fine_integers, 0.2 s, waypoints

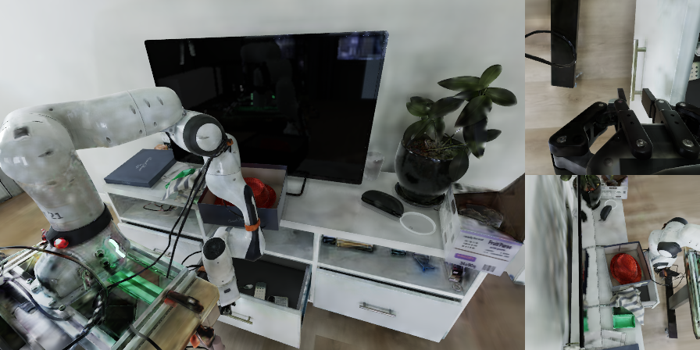R 193 -218 263, 4 2 -100, 99 15 4, 28. Camera -185 -631 1190, 72 43 -55, 48 -88 -7
19293,-21809,26320,20320,23729,637,2757

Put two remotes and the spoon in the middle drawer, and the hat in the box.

19310,-22173,24984,20298,23719,439,2792
